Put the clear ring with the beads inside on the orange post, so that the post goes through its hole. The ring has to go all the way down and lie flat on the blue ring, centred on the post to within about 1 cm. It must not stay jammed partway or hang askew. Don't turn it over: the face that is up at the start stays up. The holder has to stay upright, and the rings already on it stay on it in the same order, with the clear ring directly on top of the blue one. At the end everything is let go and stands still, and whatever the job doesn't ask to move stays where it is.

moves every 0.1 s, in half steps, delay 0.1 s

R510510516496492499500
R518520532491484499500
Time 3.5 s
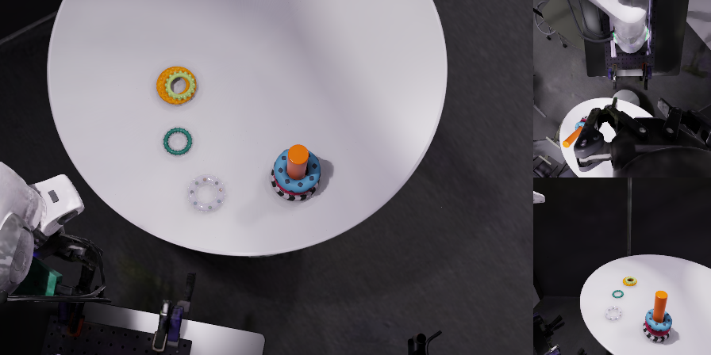C575 R418801288511598483403514521088e402721179

R530534555484474497500
R541544572477468495500
R537538567478472497500
R539538578474470499500
R544538582474468499500
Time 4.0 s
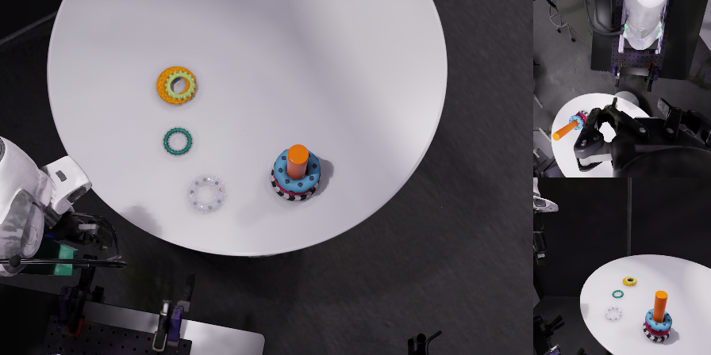C575 R422807294516596478402518505088e404713192

R544534580476470498500
R549540582476468498500
R550544586474466499500
R548540580477470500500
R549544582477468500500
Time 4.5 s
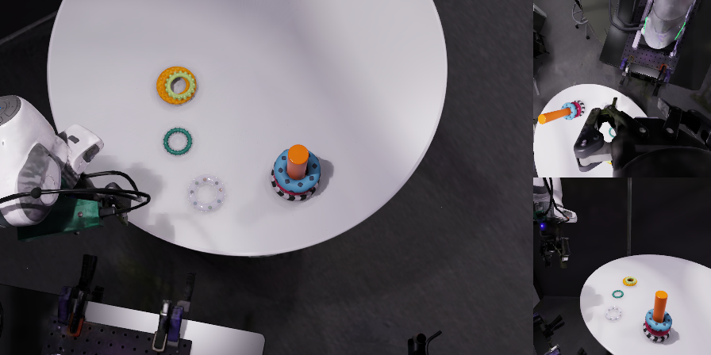C575 R428815305524592469403519483088e408706214

R552548585476466498500
R550544580478468497500
R550550580476468498500
R551552582476468498500
R549548578478470499500
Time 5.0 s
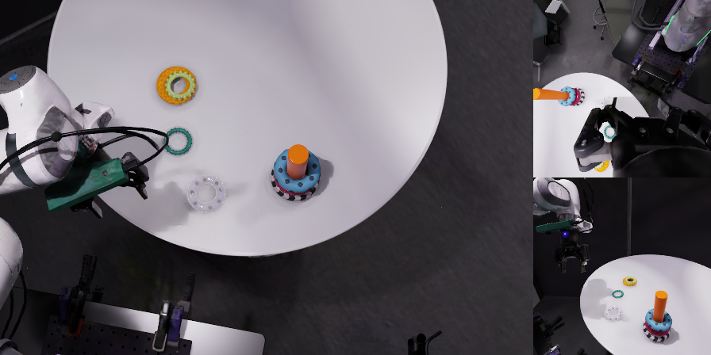C575 R436823316533587462409517462088e412705236

R549554578478468499500
R554558578477466500500
R549554572478468499500
R551560571478468499500
R553564570478466499500
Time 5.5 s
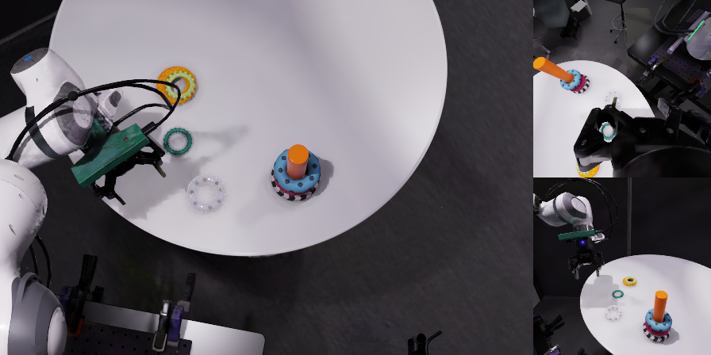C575 R443833327542580458419512443088e415710255

R551560565480470499500
R552566562478468499500
R553570558478468499500
R551568552480470499500
R545564541485476499500
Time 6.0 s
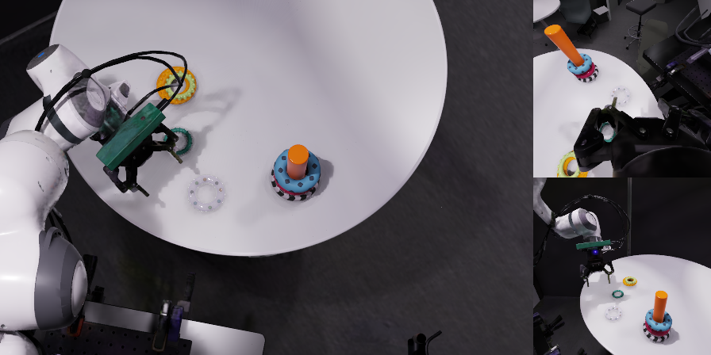C575 R451844334552574457432505427088e418717270

R537554533489482500500
R532544529494488500500
R527532527496490501500
R523524523496492501500
R522520520498494501500
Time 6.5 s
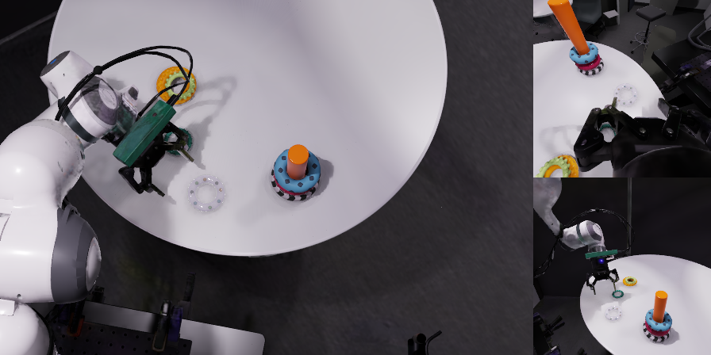C575 R455854337556571457439501421088e420723278

R521520518
R521520516
R520520514
R518518515
R516514515
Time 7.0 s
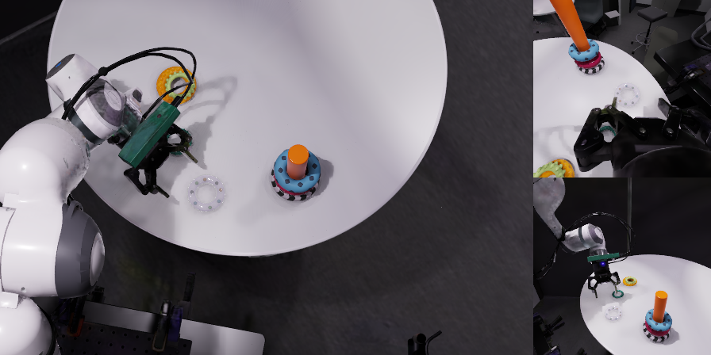C575 R457857337557570457440500420088e421724280

R514508516
R512506517
R512504517
R512504517
R512504515
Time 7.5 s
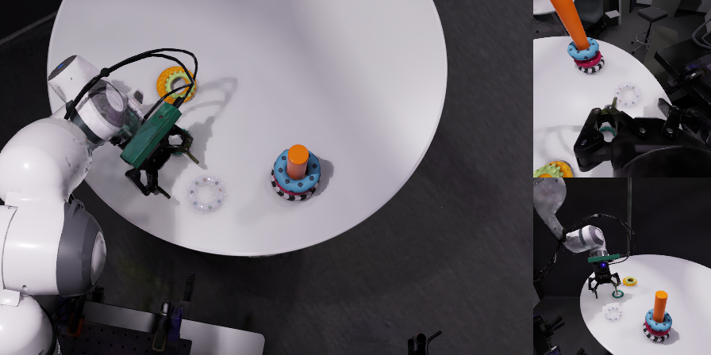C575 R458858337557570457440499420088e421725280

R511504513
R507502508
R504502505
hold
hold
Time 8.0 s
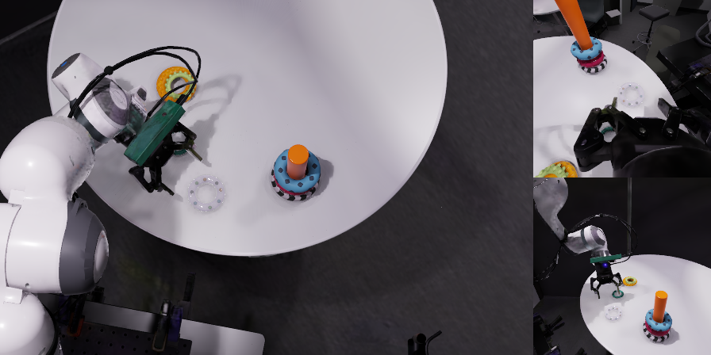C575 R459859339557570458440500420088e422726281

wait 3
R504512499
R509526497
R517542494
R523552492
R526554489
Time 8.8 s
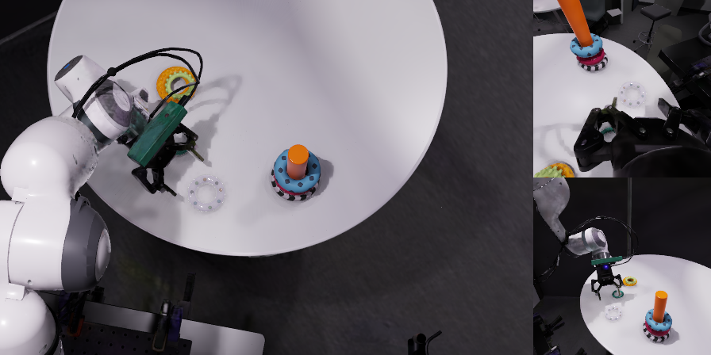C575 R461862339557571458442499419088e422727283

R526552489
R523544487
R523536487
R522528486503504497500
R520522484503504497500
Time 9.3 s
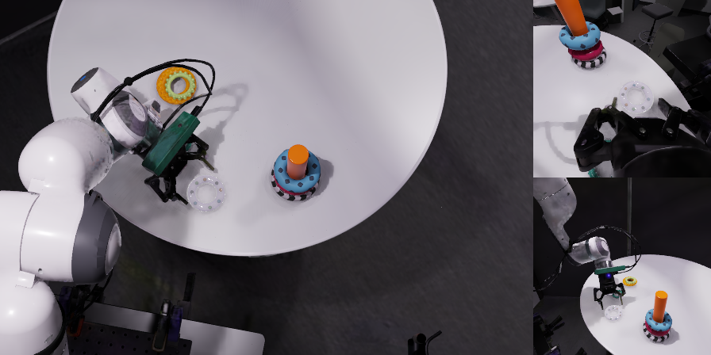C575 R465870336557571458442498418088e425731286

R514514486505504496500
R512512485505504496500
R509510484505504496500
R510510481504504499500
R510510480504504499500
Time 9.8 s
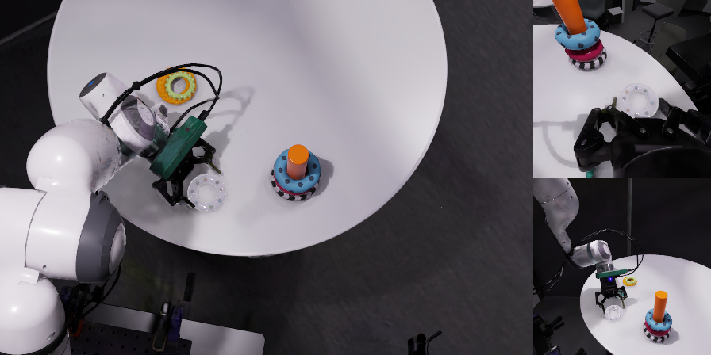C575 R468873335557570458442498418088e426732287

R511508477504504499500
R510508480
R504504482
R501502485
R498502488
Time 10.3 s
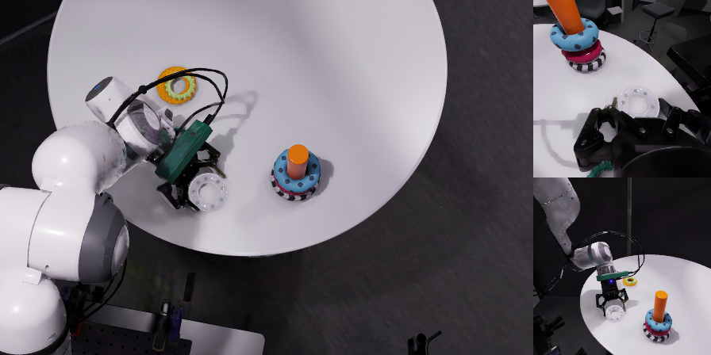C575 R471874334557571458442498418088e427732287

R496502489
R496502489
R498500488
R499498492
R500496494
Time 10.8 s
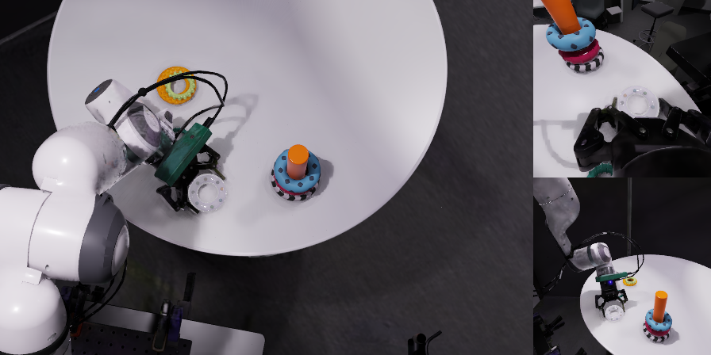C575 R471875333557571458441499419088e427732287

R499494498
R499494498
R499494498
R500494500
R500496500
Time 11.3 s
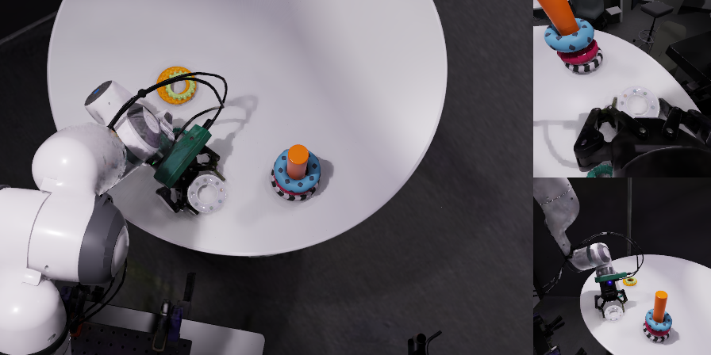C575 R470875332557571458441500419088e427732287

hold
hold
hold
hold
R500500500500500500460
R500500500500500500460
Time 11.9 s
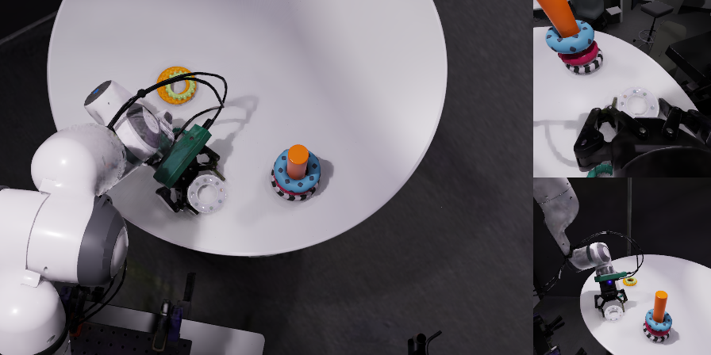C575 R470874332557571458441500419087e427732286

R500500500500500500460
R500502500500500500460
R500502500500500500460
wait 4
R500484500
R500468500
R503440501
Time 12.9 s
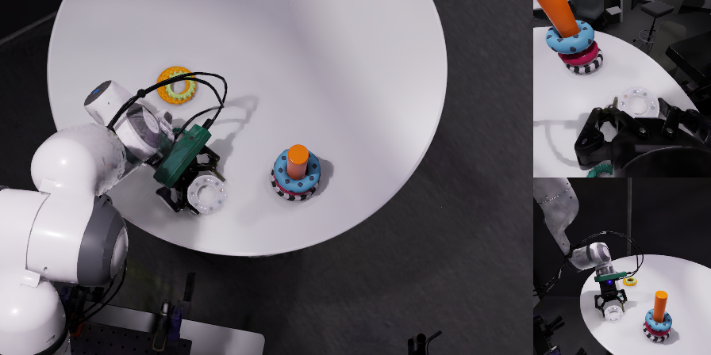C575 R470874332557571458441500419086e427731286

R504414499
R507384495
R509362490
R516346490494502502490
R522336490492502503490
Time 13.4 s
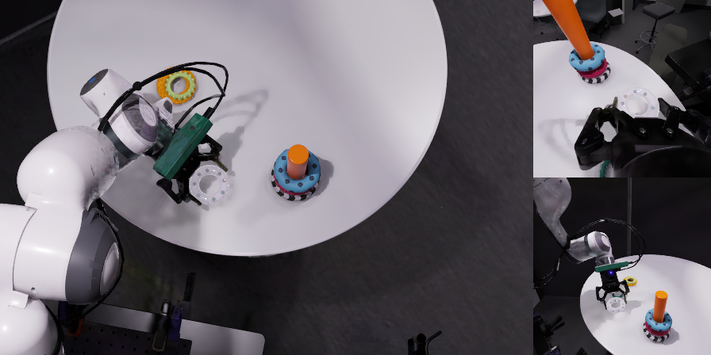C575 R473859335558571460441503419086e425724278

R537338491492500503490
R549344493493500505490
R568360499493502505490
R583374506493502505490
R589406512493502505490
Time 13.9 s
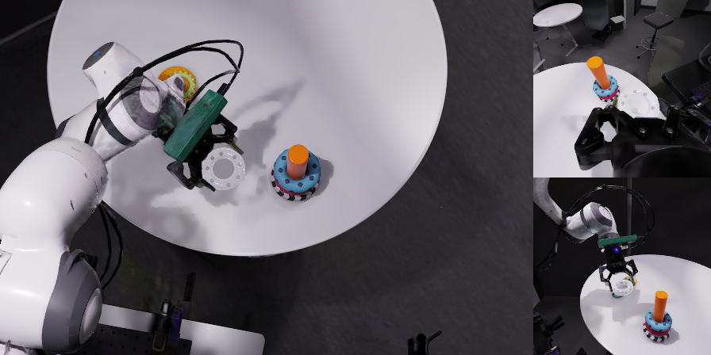C575 R484831335559571461442504419086e424715265

R588434515491502505490
R585454518491502505490
R555472516491502505490
R556486520491502503490
R556496525491502503490
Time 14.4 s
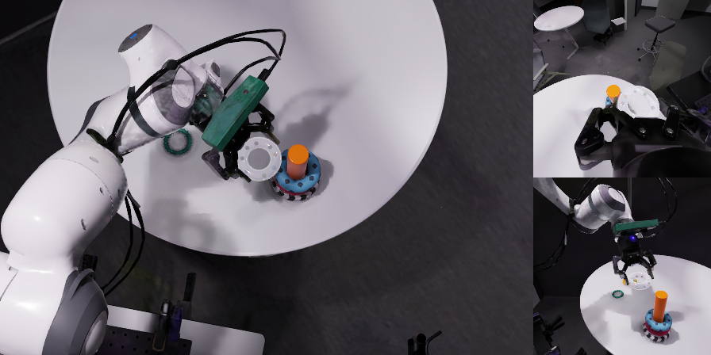C575 R500820336558571461441504419086e426714262

R560500525492500503490
R549500523492500503490
R545502524492500503490
R539502526494498502490
R537504527494498502490
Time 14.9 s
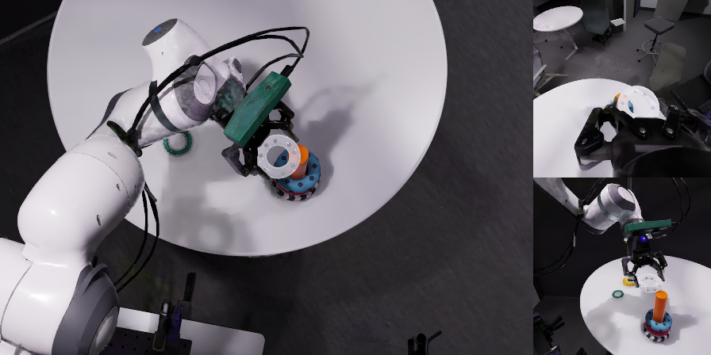C575 R508819337557571459440502420086e429716265

R537504525494498502490
R532504525
R530504525
R528504524
R528506524
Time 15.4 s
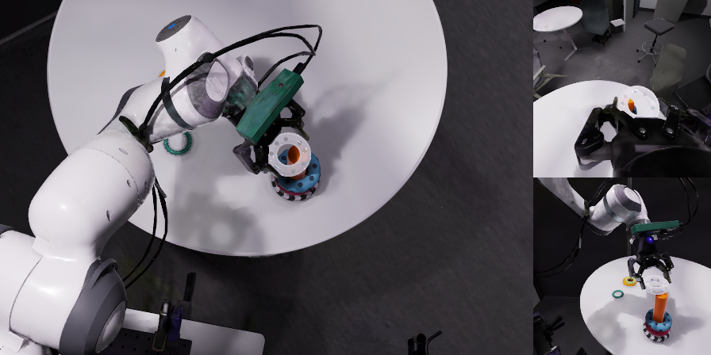C575 R513820338557571458440502420086e431717267

R528506524
R523504522
R518504521
R512502521
R509502520
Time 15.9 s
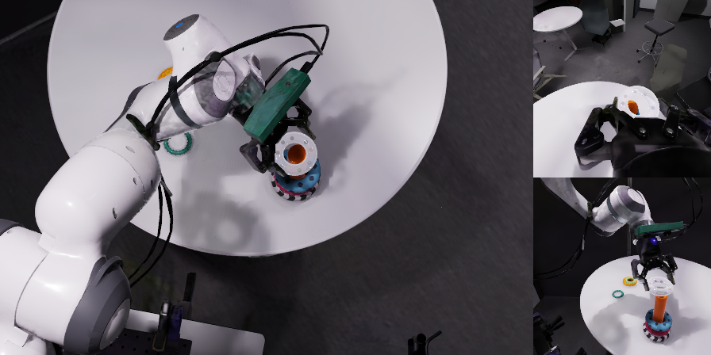C575 R516820339557571458440501420086e432719269

R509502520
R509502518
R508502516
R506502511
R502500506
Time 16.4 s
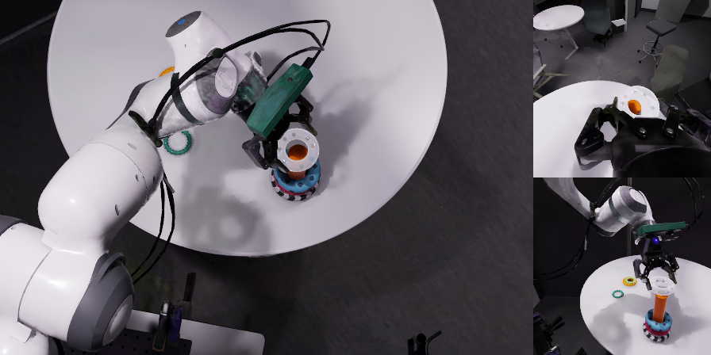C575 R517820341557571459441500419086e433720270

hold
R498496494
R495496493
R495496491
R495496493
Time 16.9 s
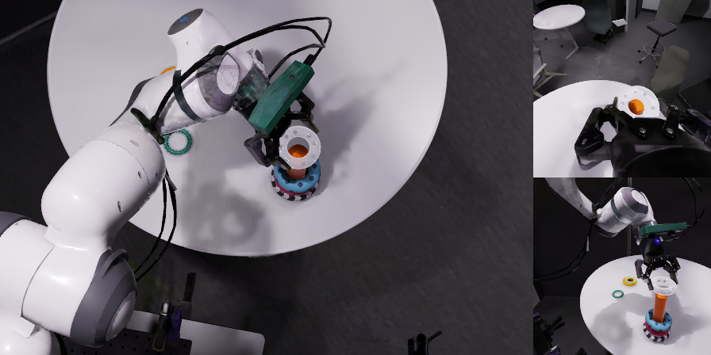C575 R517821342557571458441500419086e433720271

R496496495
R495496498
R495496498
R496496499
R501506502
R506516504
R508526504
R508538504
R508548505
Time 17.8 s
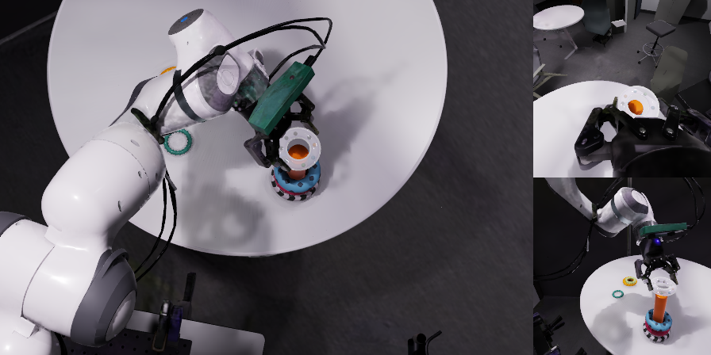C575 R517821341557570457441499419086e434721271

R508554505
R509558507
R510560511506500498490
R510566511508500497490
R512568510508500497490
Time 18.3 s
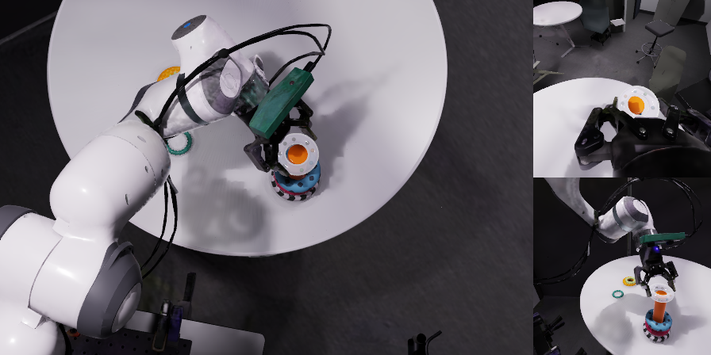C575 R517828341556570456441496419086e435723274

R514572510507500495490
R513574508507500495490
R512574509507500495490
R512574509507500495490
R511556507508500497490
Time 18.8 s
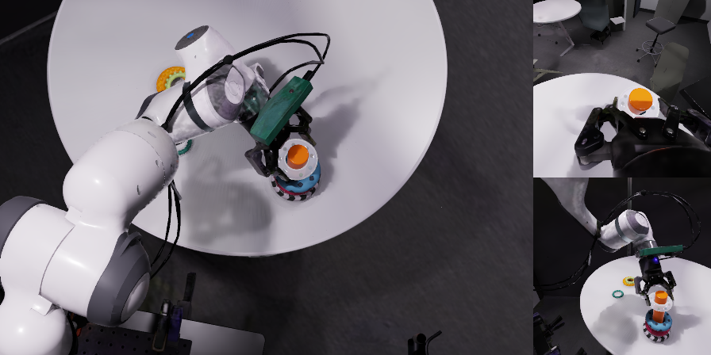C575 R517839341556570456441497420086e437727278

R512552509508500497490
R512546509508500497490
R512544509507498495490
R512544509507498495490
R509542507505500496490
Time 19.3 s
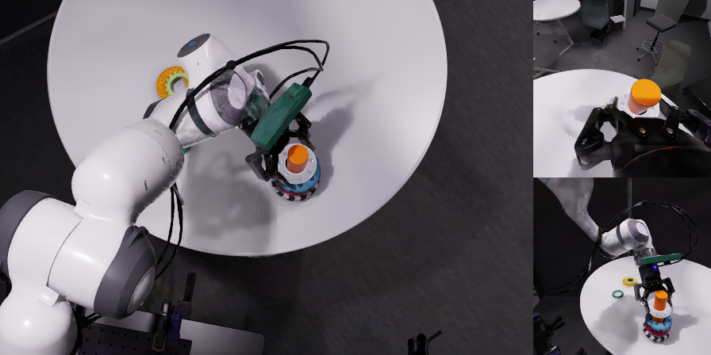C575 R517845341556570456441497419086e438729280

R508540505506500498490
R509534507508500497490
R507534508508500497490
R506534504507500495490
R506530504507500495490
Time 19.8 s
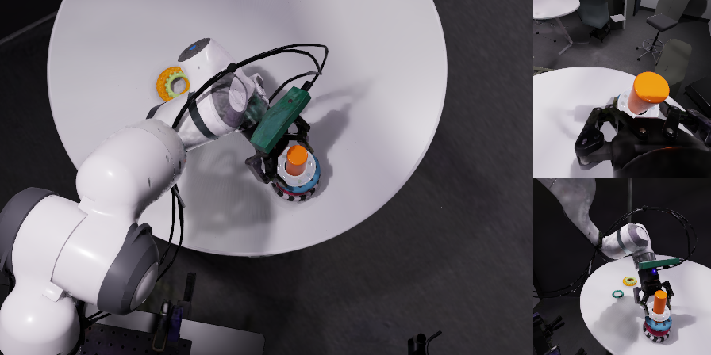C575 R517849341556570456441497420086e439731281

R506526504507500495490
R506522506508500497490
R506518506508498497490
R506518506506498498490
R506518504506500498490
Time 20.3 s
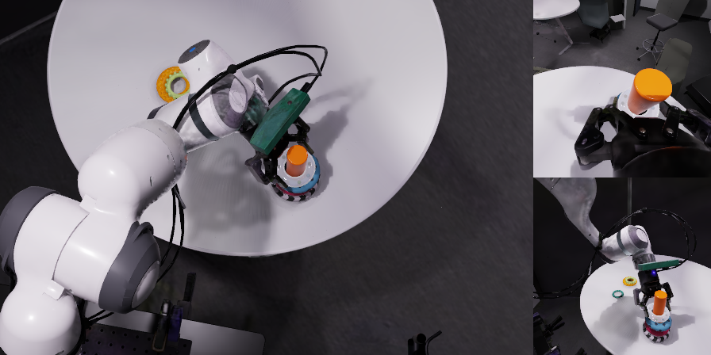C575 R517850341556570456441497419086e439731282

R505516502
R504512501
R502506499
hold
hold
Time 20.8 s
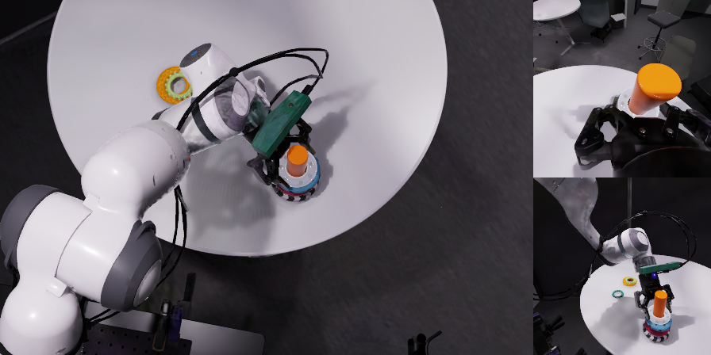C575 R518853341557571458441499420086e439732283

R497496499
R497496499
R497496499
R497496499
R497496499
R497496499
R497496499
R497496499500498500514
R497496499
R497496499
hold
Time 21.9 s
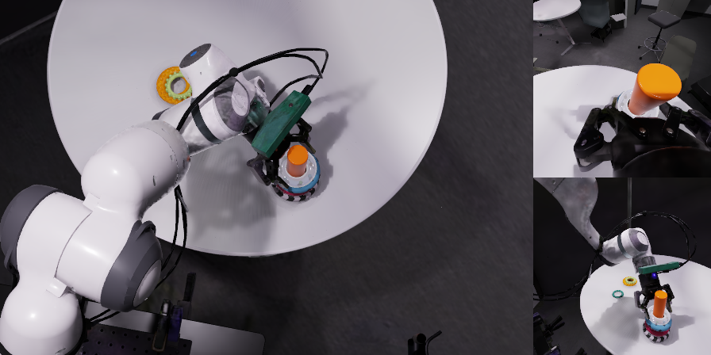C575 R518853341557571458441500419088e439732282

hold
hold
hold
hold
hold
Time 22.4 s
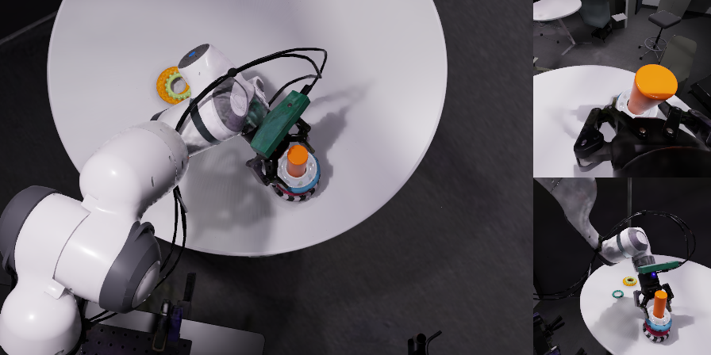C575 R517852341557571458441500419089e439732282

hold
R490500508
R480496516
R463488528
R448480538
R435460545
R428444547498506501500
R435434543498508501500
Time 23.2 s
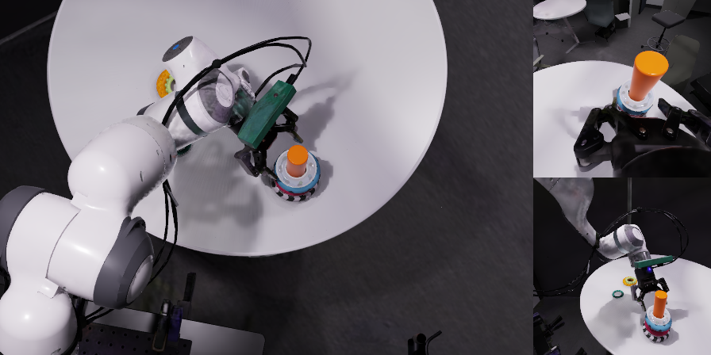C575 R512851346559571461444501417089e436731283

R441432538498508501500
R456442526498508501500
R466452517497508503500
R479470507495508504500
R485484501495508504500
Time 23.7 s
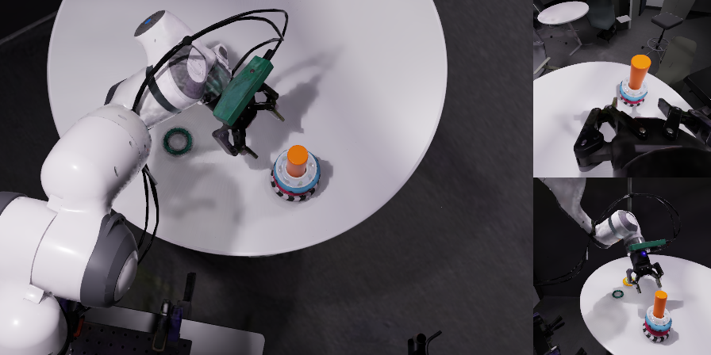C575 R502839354560570461444503417089e431728281

R491494499495506504500
R491498499496506506500
R491500499496506506500
R491500499496506506500
R494498500495504504500
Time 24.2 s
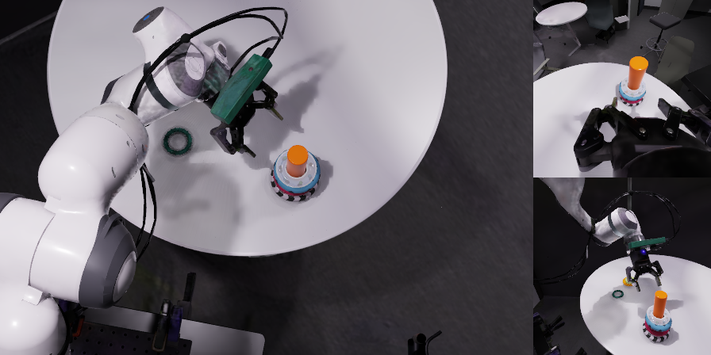C575 R501838353559570461442503418089e431727281

R497500503
R499504504
R504508505
R503510503
R505508502
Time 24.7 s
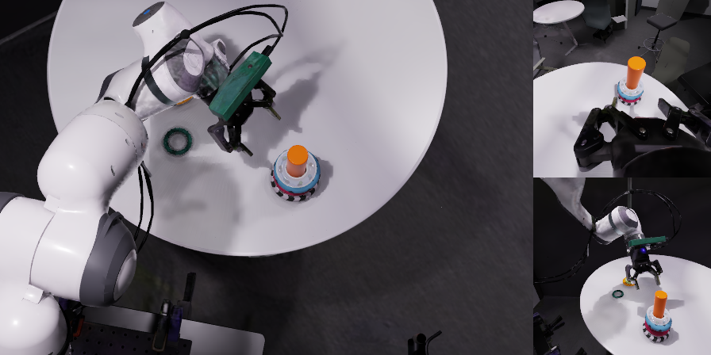C575 R500837353557570458441500419089e431728281

R503504501
hold
hold
R500496500
R499496498
